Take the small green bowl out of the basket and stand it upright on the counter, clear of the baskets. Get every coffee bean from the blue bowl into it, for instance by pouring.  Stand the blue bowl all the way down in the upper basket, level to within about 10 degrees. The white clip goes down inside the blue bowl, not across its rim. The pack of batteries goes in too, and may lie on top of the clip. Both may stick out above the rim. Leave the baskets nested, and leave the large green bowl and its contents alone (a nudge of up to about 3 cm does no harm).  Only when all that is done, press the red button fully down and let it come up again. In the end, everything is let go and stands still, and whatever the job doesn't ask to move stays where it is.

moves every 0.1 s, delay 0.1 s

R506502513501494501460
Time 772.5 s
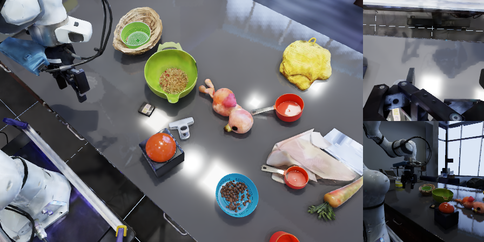C563 R420642342493595469420514559088e369537264

R512503526502488503460
R517505538503483504460
R521505545503481505461
R523505549502480505478
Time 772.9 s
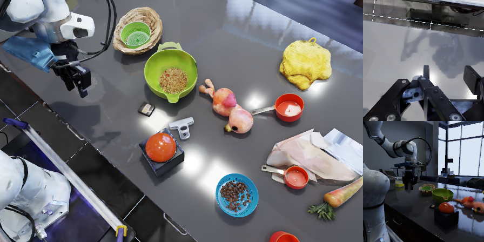C563 R422643347495596472414510550048e371535268

R524506550502479505485
R524506550502479505500
R525505550502479505500
R525505549503479505500
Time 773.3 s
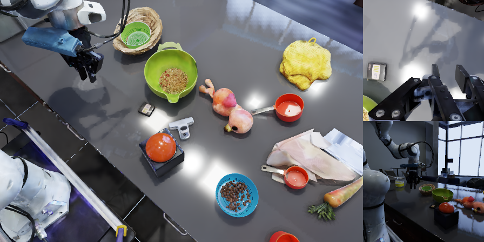C563 R427645361496597475405504532030e380532279

R525504549503479505500
R525504549503479505500
R525504549503479504500
R526505549503479504500
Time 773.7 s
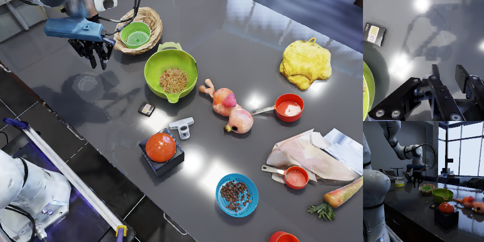C563 R432646374496597478401498512030e388532290

R526505549503479504500
R526505549503479504500
R526505550503479504500
R526505550503479503500
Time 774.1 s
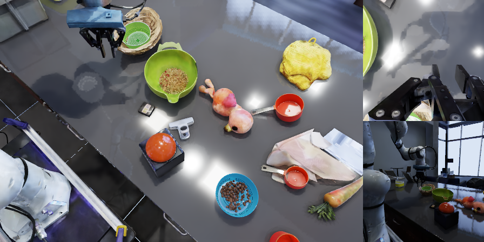C563 R438648388495598481401493491030e395533301

R526505550503479503500
R526505550503479503500
R526505550503479503500
R526505551504479504500
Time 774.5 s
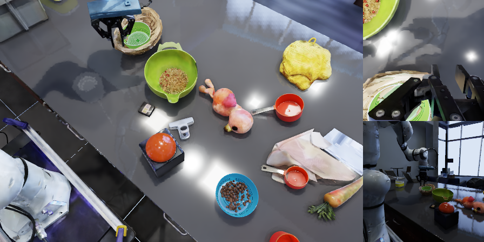C563 R443650401494599484405490471030e402537311

R526505551504479504500
R526505550503479504500
R525505550503479504500
R524505549503479504500
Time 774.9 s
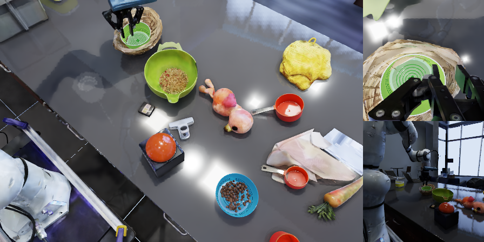C563 R449652415493599488414488451030e408542320

R522504545502481504500
R518502535501485503500
R516501530501487503500
R515499525501488502500
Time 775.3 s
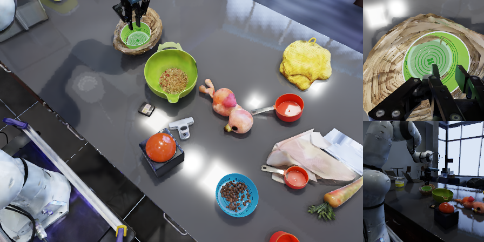C563 R454654427492599490424487436030e414549329

R513498522500489502500
R512498519500491502500
R511498516500493502500
R511498513500494501500
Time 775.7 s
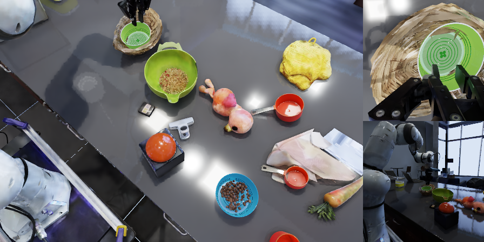C563 R456655433491599491430487429030e416553333

R510498511500494501500
R509498510500494501500
R509497510500494501500
R509497509500495501500
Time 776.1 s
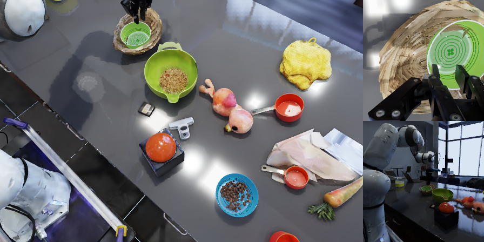C563 R457655436490599491434487426030e418556335

R507497507499496501500
R506497505499497500500
R505497503
R505497502
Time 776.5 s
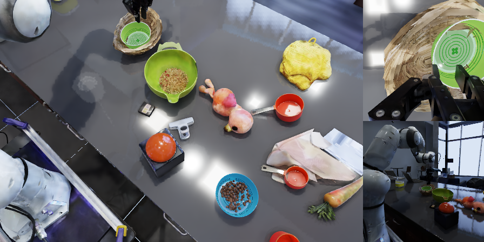C563 R458655438490599491436487425030e419558337

R504497501
R504497501
R504497501
R503498501
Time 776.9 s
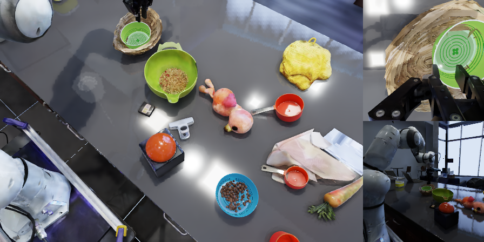C563 R458655438490599491436487424030e419558337

hold
hold
hold
hold
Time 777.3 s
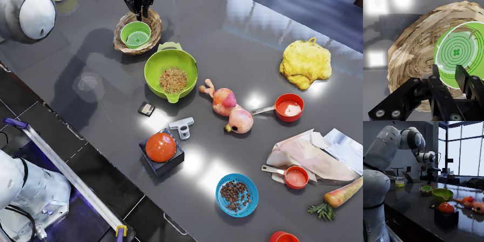C563 R459654439490599491437486424030e420559337

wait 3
R505508501
R510516502
R510526502
R508532502
R505531503
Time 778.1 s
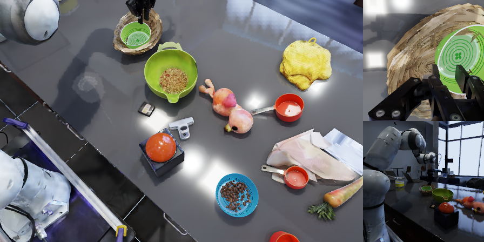C563 R460658438490599489437485424030e421561338

R502528502
R501520501
R500514500
R500507500501500499470
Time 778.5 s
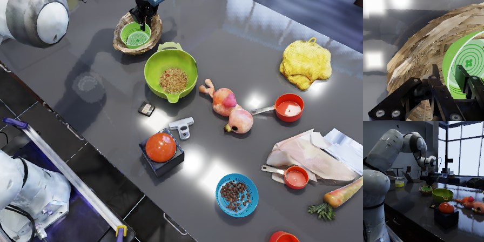C563 R461666439489599489437485424030e423564340

R500504499501500499470
R500502499501500499472
R500502499501500499489
R500502499
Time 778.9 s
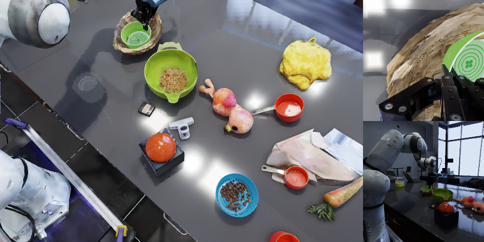C563 R461667439489599489437485424003e423564341

R500502499
R500502499
R500502499
R500502498
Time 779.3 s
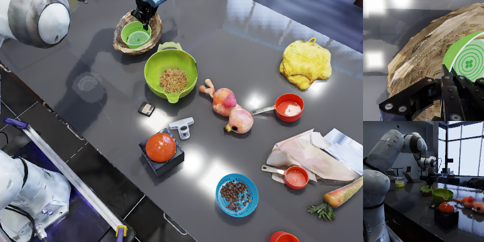C563 R461667439489599490437485424003e423564341

R499502497
R499502497
R499482497
R499463497
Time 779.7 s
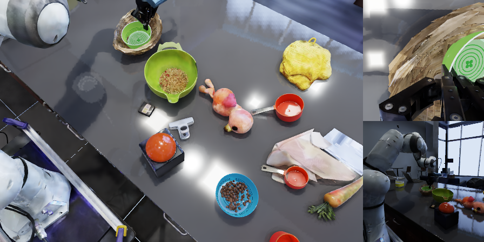C563 R461667439490599490437486424003e422564340

R499444497
R498428497
R498439498
R497458501
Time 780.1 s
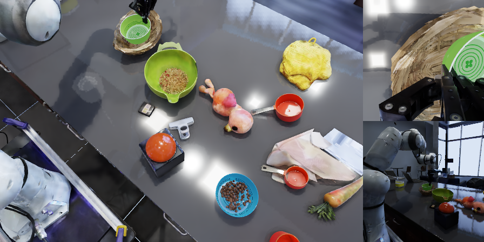C563 R462656438491599491437487423003e421560338

R496479502
R496491503
R496495503
R496495504
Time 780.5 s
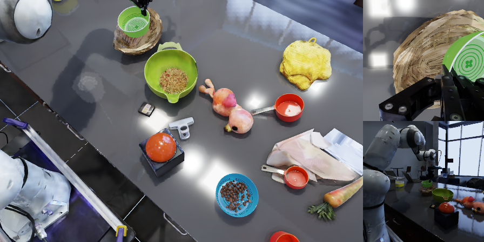C563 R462649438492599491437488423003e420558336

R497494505
R498495507
R499496508
R499498506
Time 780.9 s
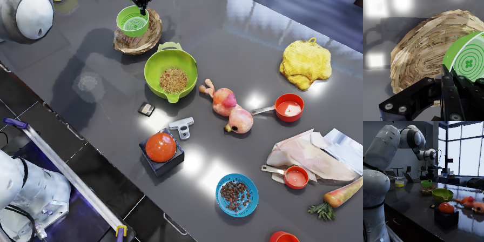C563 R461648438491599489437486424003e420558337

R499500504
hold
hold
hold
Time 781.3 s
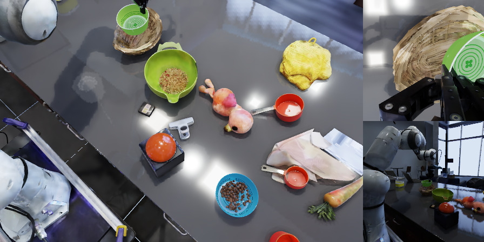C563 R461648439490599490437486424003e420559337

hold
hold
hold
R500499498
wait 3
R496486489499503500497
R492473479499506501497
R486475465498507501497
R483483454498508501497
R481495445498509500497
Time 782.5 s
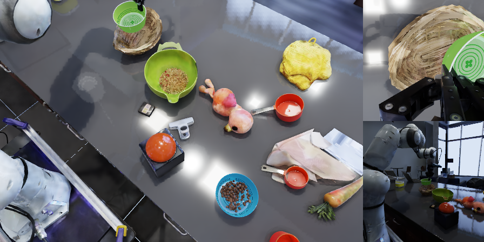C563 R459643436488599490436484425003e419556335

R479505441497509500497
R479511441498509500497
R479512443499509500497
R480512444499509499497
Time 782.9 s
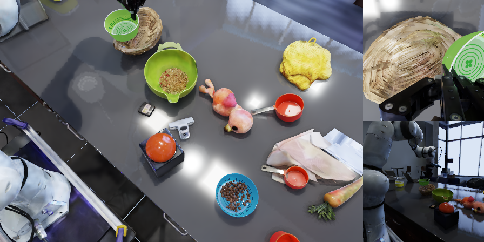C563 R454643423485598487433480429003e414547326

R480512444499509499497
R480511445500509498497
R480512445500509498497
R480514445500509498497
